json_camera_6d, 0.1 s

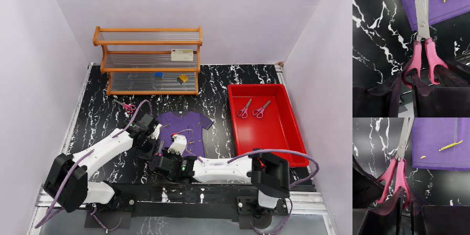R -58 187 904, -30 -22 93, 91 23 34, 10. L -111 181 909, 22 43 87, 94 16 -31, 14. Camera 947, -1 -51 -86
{"right": {"position": [-0.058, 0.187, 0.904], "rotation": [0.292, -0.948, -0.128, 0.909, 0.233, 0.344], "gripper": 0.010}, "left": {"position": [-0.111, 0.181, 0.909], "rotation": [0.277, -0.886, 0.372, 0.936, 0.162, -0.312], "gripper": 0.014}}

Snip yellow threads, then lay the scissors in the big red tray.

{"right": {"position": [-0.058, 0.186, 0.904], "rotation": [0.293, -0.948, -0.128, 0.909, 0.235, 0.344], "gripper": 0.000}, "left": {"position": [-0.111, 0.181, 0.909], "rotation": [0.277, -0.886, 0.372, 0.936, 0.162, -0.312], "gripper": 0.000}}
